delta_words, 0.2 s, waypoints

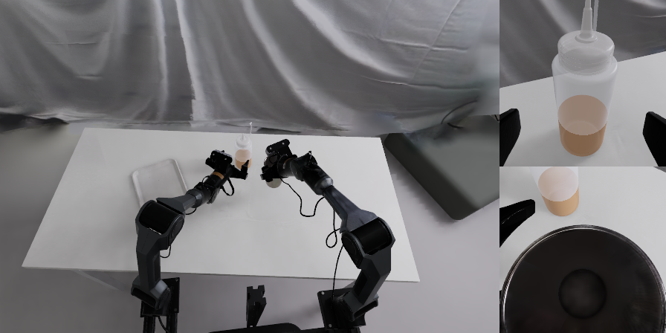R 105 846 540, -24 84 49, 90 1 44, 83. L -46 898 615, 39 34 86, 91 0 -41, 99. Camera 1033, 1 84 54, 100 -1 0

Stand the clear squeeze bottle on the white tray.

R right 0 tipaway 0 close 40 L right 16 down 4 away 31 tipaway 0 open 1
